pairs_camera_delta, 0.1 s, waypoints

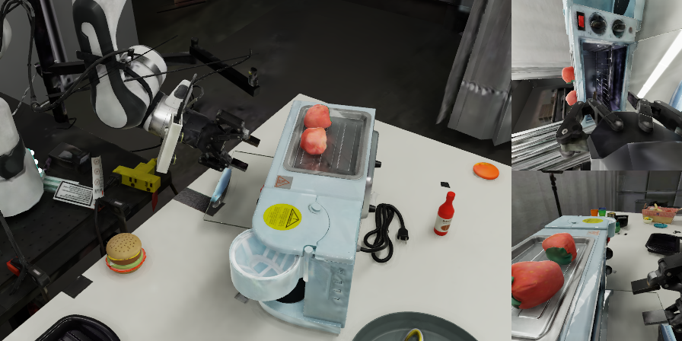R -10 -33 1185, 91 40 6, -34 68 65, 72. Camera 860, -1 -78 -63

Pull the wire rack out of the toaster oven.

position x=+29 y=+19 z=+10 rotation rx=-0.3 ry=+1.2 rz=-0.9 grip=-1
